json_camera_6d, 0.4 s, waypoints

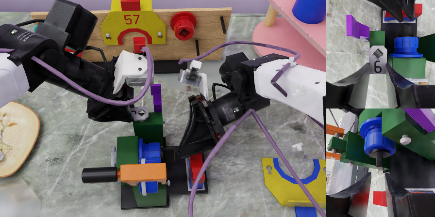R 41 83 643, -90 43 5, -4 -20 98, 24. L -65 4 608, 74 33 59, 4 86 -52, 27. Camera 706, -1 -51 -86
{"right": {"position": [0.041, 0.083, 0.643], "rotation": [-0.430, -0.881, -0.198, -0.038, -0.201, 0.979], "gripper": 0.024}, "left": {"position": [-0.065, 0.004, 0.608], "rotation": [0.677, -0.401, -0.617, 0.037, 0.856, -0.516], "gripper": 0.027}}

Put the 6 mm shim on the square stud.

{"right": {"position": [0.041, 0.083, 0.643], "rotation": [-0.430, -0.881, -0.198, -0.037, -0.203, 0.979], "gripper": 0.024}, "left": {"position": [-0.065, 0.002, 0.607], "rotation": [0.676, -0.399, -0.619, 0.047, 0.862, -0.504], "gripper": 0.016}}
